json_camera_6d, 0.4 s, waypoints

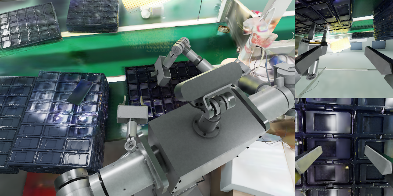R 46 -101 1382, -35 48 81, -15 -88 46, 79. L -76 3 1210, -2 -70 72, -100 -4 -6, 80. Camera 1211, 0 -51 -86
{"right": {"position": [0.046, -0.101, 1.382], "rotation": [-0.926, -0.039, -0.376, -0.149, -0.876, 0.459], "gripper": 0.079}, "left": {"position": [-0.076, 0.003, 1.210], "rotation": [-0.072, 0.716, 0.694, -0.997, -0.041, -0.061], "gripper": 0.080}}

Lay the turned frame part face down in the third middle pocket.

{"right": {"position": [0.046, -0.111, 1.365], "rotation": [-0.925, -0.043, -0.376, -0.146, -0.876, 0.459], "gripper": 0.080}, "left": {"position": [-0.076, 0.003, 1.210], "rotation": [-0.072, 0.717, 0.694, -0.997, -0.042, -0.061], "gripper": 0.080}}
